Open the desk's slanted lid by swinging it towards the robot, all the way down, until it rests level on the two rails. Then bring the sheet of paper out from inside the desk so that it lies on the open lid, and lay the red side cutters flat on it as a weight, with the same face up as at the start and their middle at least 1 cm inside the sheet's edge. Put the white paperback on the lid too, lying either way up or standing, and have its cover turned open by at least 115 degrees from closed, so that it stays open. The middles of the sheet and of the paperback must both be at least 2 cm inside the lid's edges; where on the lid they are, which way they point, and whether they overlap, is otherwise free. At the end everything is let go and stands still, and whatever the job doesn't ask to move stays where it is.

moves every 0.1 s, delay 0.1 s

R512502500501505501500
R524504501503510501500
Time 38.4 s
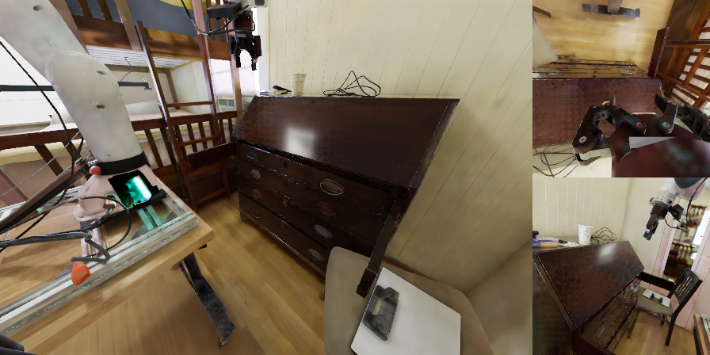C530 R479485444498597524426482565088e384412357

R549508502506519502500
R568511503508526503500
R585513504510532505500
R595515506510536505500
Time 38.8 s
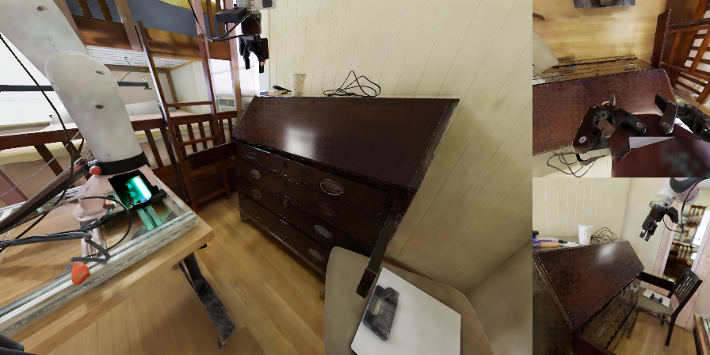C530 R490487443501596530438477575088e388412361

R601515508510537506494
R603515509510538506494
R603515510511538506494
R604514510511538505500
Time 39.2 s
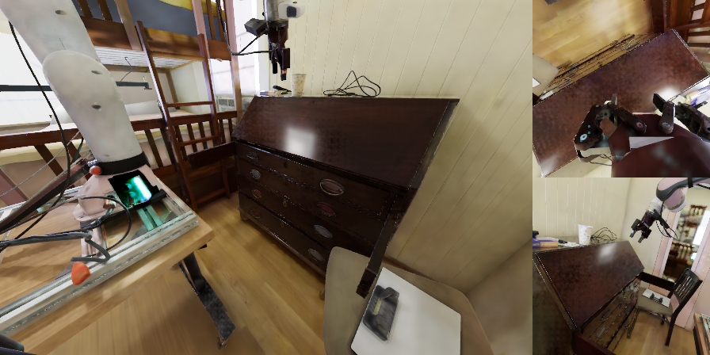C530 R517492443509592538470466589082e401414371

R604514509511538505500
R605514509511538505500
R606514508511538505500
R607514508511538505500
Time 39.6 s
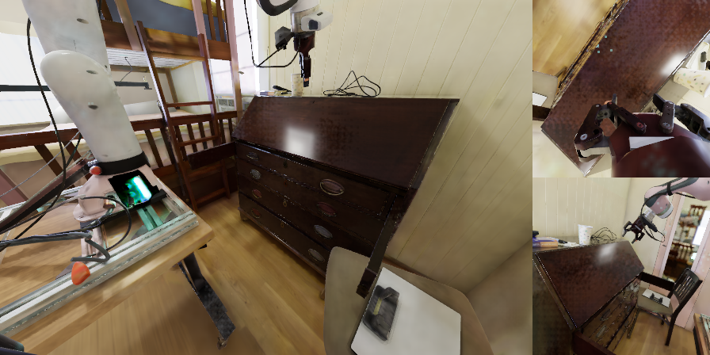C530 R544497444520588543507455589081e417421383

R606515508511538505494
R605515509511537504494
R596514509510534503494
R588512509509530503500
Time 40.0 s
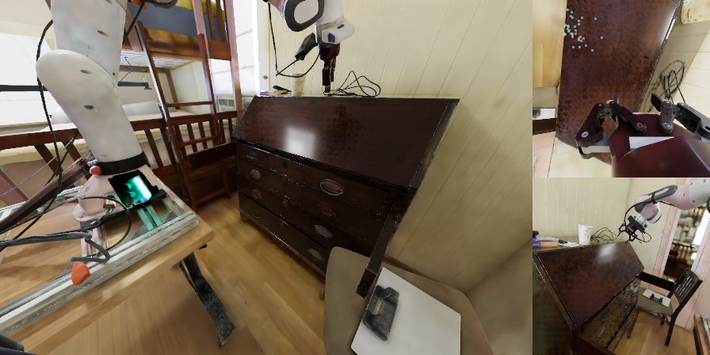C530 R571502444531585542541448575075e433434392

R568515509507522502500
R550517508505515501500
R531520507504508501500
R519521506503505500500
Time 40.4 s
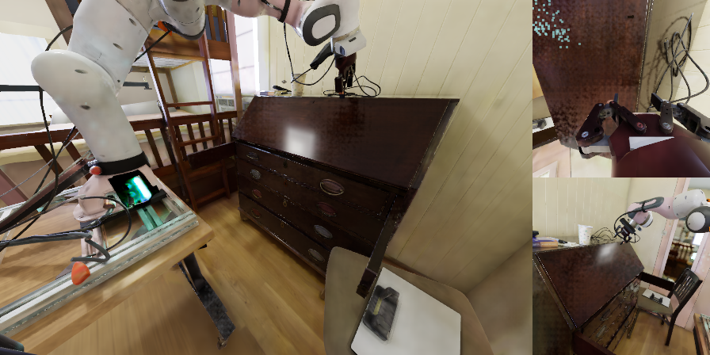C530 R588508445538584539557446562074e445448396

R513516505503503500500
R509512503502502499500
R508507503
R507505503
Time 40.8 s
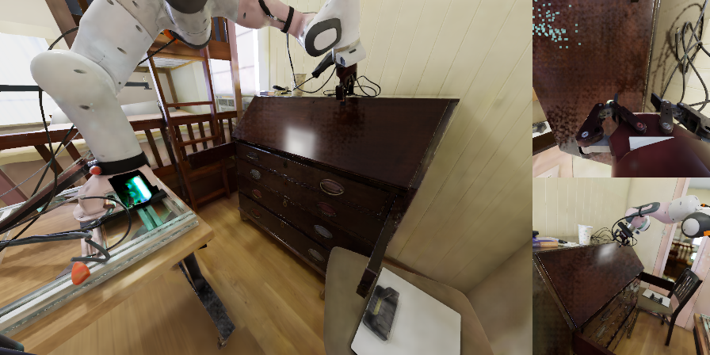C530 R590514445538584538559446560074e448453397

R506504503503501499500
R505504504503501499500
R505505504
R504505503
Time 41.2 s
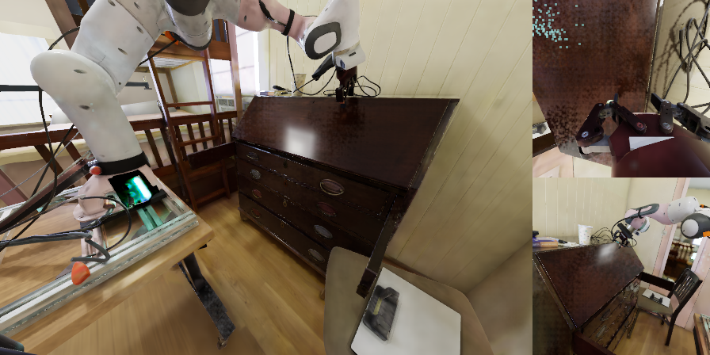C530 R591516445539584538559446560074e449453397

R504506504
R503506504
R503506503
R503506503
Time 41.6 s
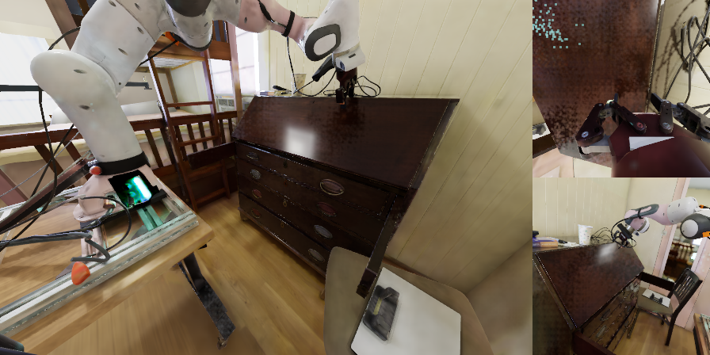C530 R591517445539584538559446559074e449454397

R503506503
R502506503
R502506503
R502506503
R502506502
R502506502
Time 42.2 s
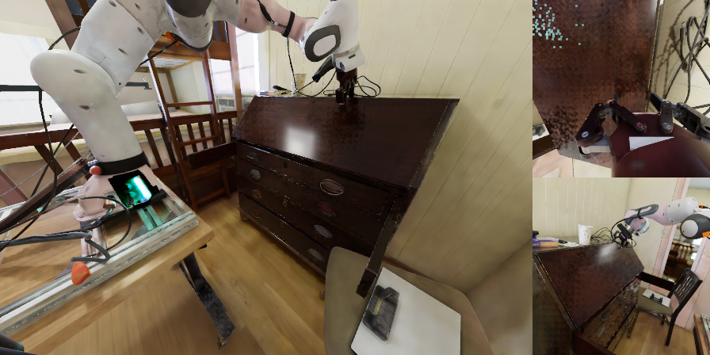C530 R592517446540583538559445559074e449454397

R501506501
R498508498
R495510495
R493511493
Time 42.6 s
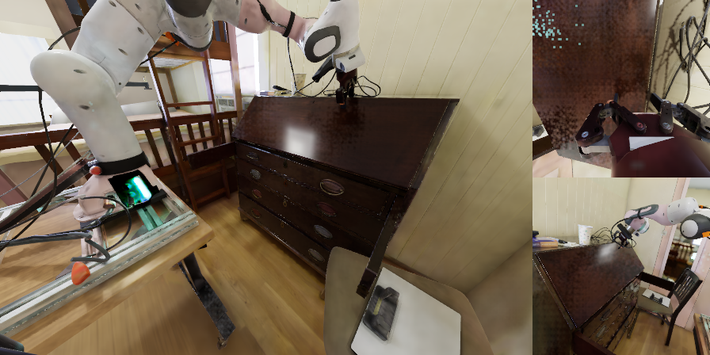C530 R592517446540583539559444559074e449454397

R490512490
R488512489499500502500
R486512487498500503500
R485512485497500504500
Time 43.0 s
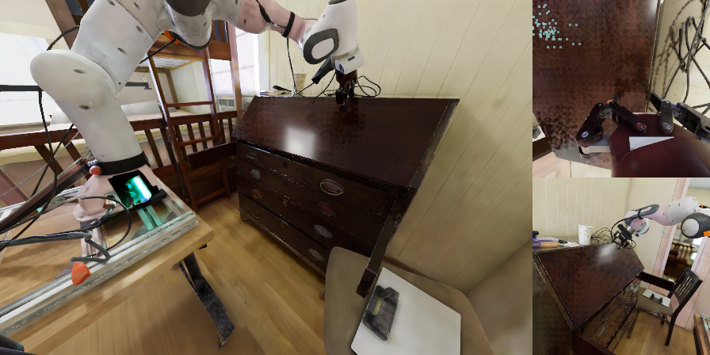C530 R592517446542582540558442558074e448453397

R483513483497499505500
R481513482497499505500
R480514480496499506500
R477517478495499507500
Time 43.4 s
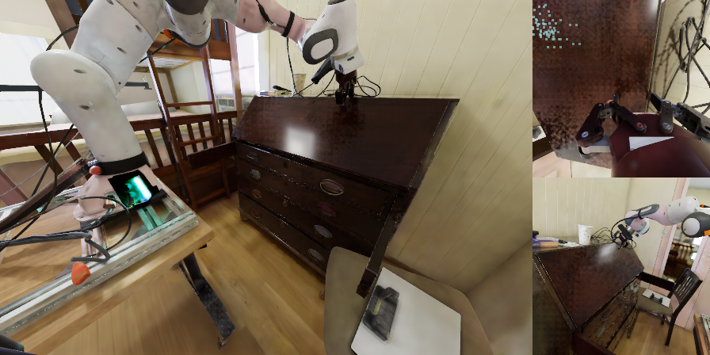C530 R591517445542582540558442558074e448452397

R475520475494499507500
R476520477494499507500
R477520478495499507500
R480518482495499507500
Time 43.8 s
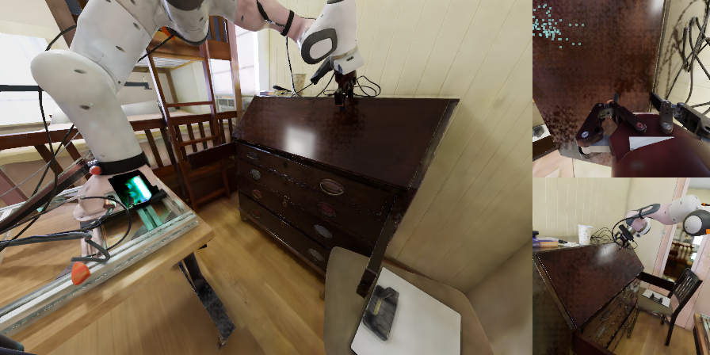C530 R590518444541582539558443558074e447451397

R480517482495499507500
R480517482495499507500
R480517482495499507500
R480517482495499507500
R480517482495499507500
R475523477494499507500
R470528472494499508500
R467532469494499508500
R463535465494499509500
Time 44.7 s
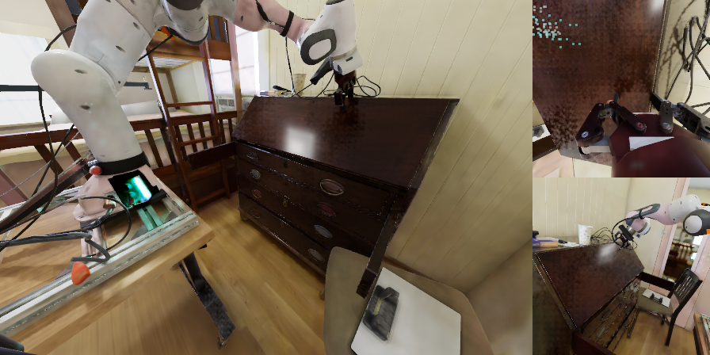C530 R590518444543582539558442557074e446450397

R461535463494498509500
R458535461495498510500
R456533459496497510500
R455532458497497510500
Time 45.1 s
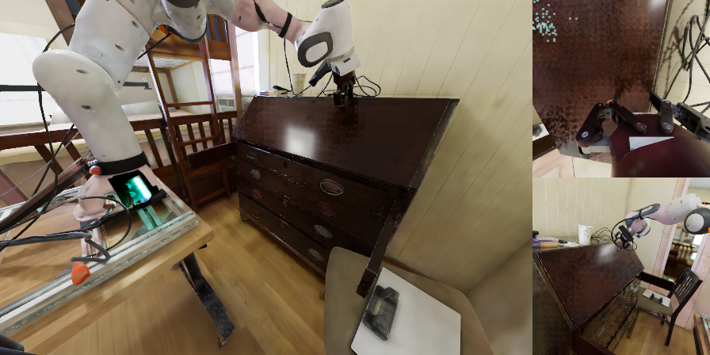C530 R590517443546580539557440557075e445448397

R454530456498497509500
R453529455499497508500
R451527454500497506500
R451525453502497505500
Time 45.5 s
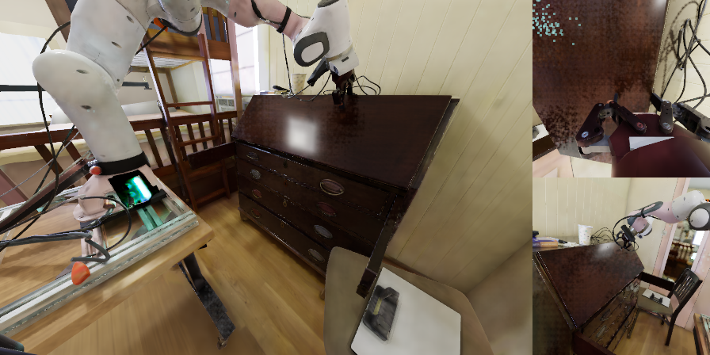C530 R588515442548577542554436555075e442444396

R449523452503497504500
R448521450504497502500
R446519449505497500500
R445517448506497498500
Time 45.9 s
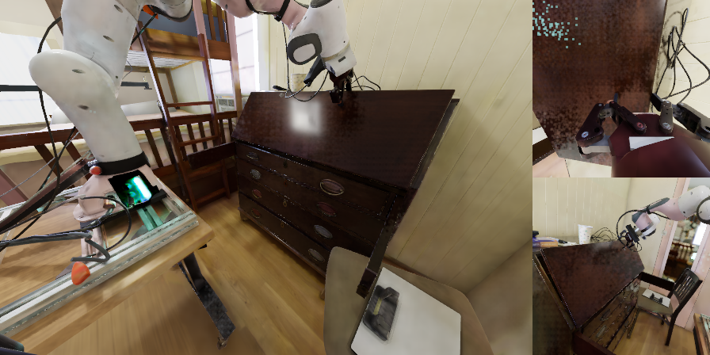C530 R584511438553570548550429549075e438438392

R444515446507498496500
R443514446508498494500
R443513444509499492500
R442513444509499491500
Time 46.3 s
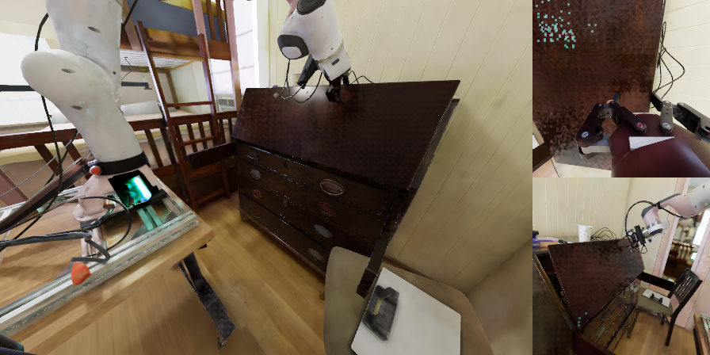C530 R577506431559556558540417540074e432430384

R442514444511499489500
R443515445512499488500
R444517446512500488500
R446518448511500488500
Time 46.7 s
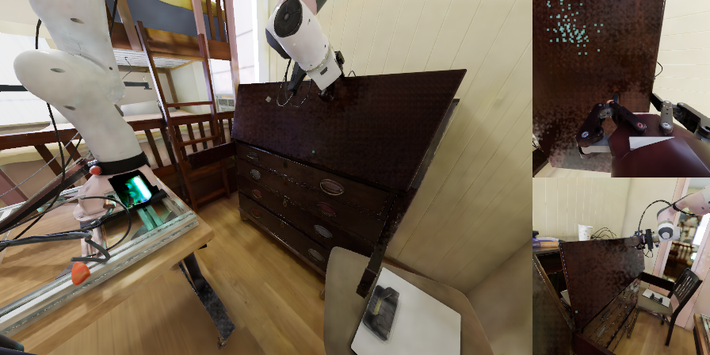C530 R568501422566536566526407526075e424423377

R449517452511501489500
R453516456511501489500
R458511461510501490500
R463505466509501491500
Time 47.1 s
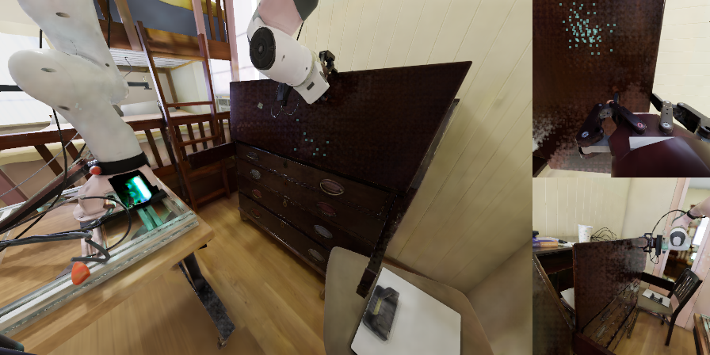C530 R558498411569516570512401512075e418419371

R468499471507501493500
R471492474506501494500
R478492481505501496500
R485491488504501497500
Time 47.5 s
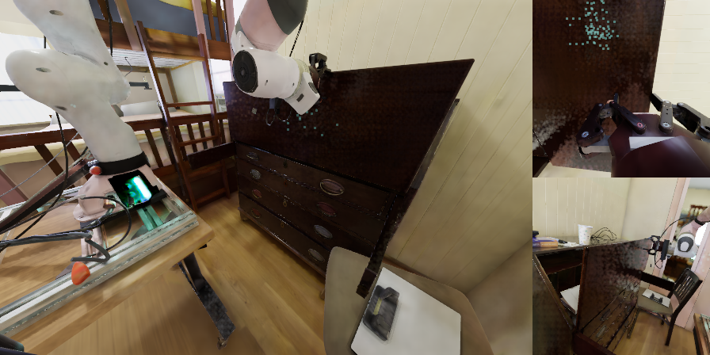C530 R551498404570506571504400505074e414418368

R490491493503500498500
R493490497502500498500
R494489499502500498500
R495489500502499498500
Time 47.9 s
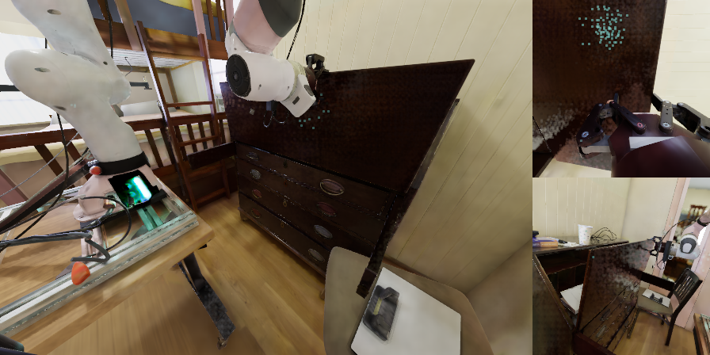C530 R549499402571506570504400504074e413417367

R495489500502499498500
R496489501502499498500
R497491502
R499494502
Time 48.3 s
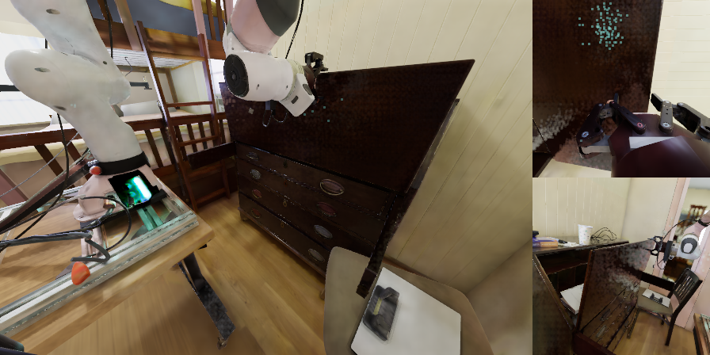C530 R548497401571504570503400503074e412417367

R500496502
R501499502
R501500502
R501500502
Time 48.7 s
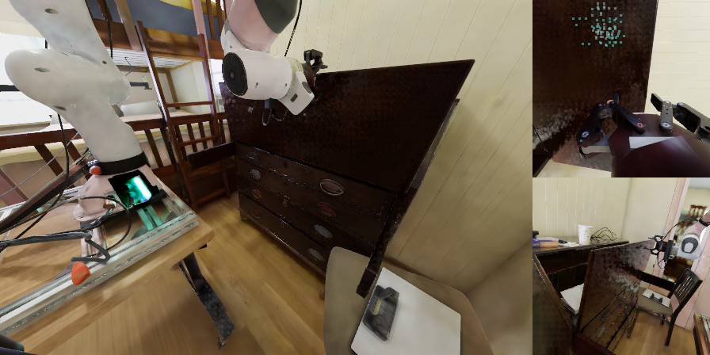C530 R547496401571503570502400502074e410416366

R497493498499500501500
R493486494498500502500
R487482487495500505500
R480481481492500508500
R473486474488500513500
R469491469486501515500
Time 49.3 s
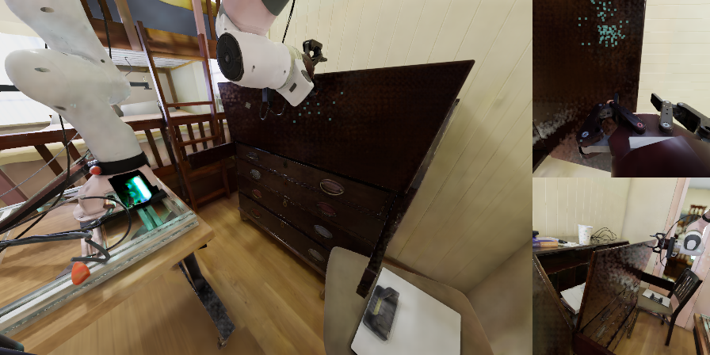C530 R545491399570507571504400506074e405415365

R466501466484501517500
R465508464484502518500
R465516464484502517500
R467520465485502516500
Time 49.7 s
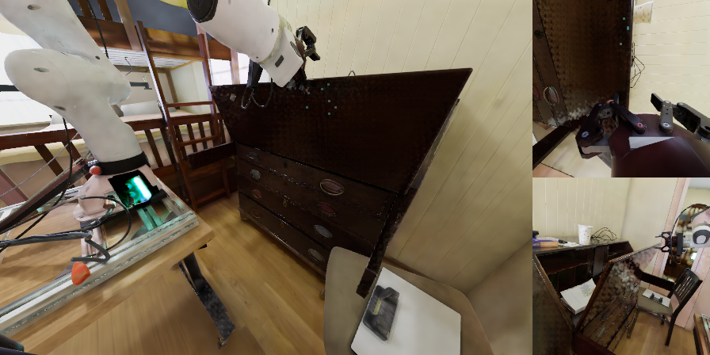C530 R535493390567529569520404521074e393413362

R469525467486502514500
R471528469487502513500
R475531472489502511500
R478532475491501509500
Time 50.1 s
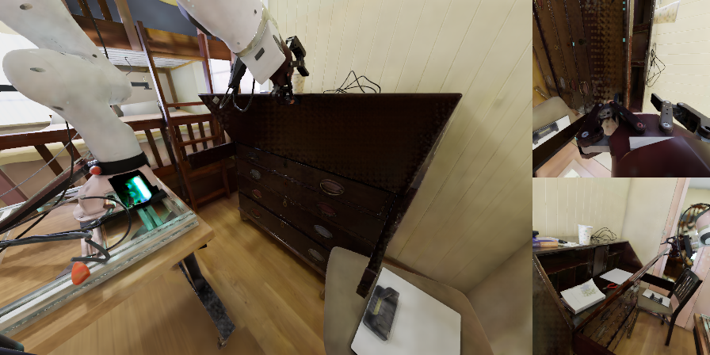C530 R525504380561548562534412534074e387412361

R482532479493501506500
R485531482495501504500
R489528486497500502500
R492526490
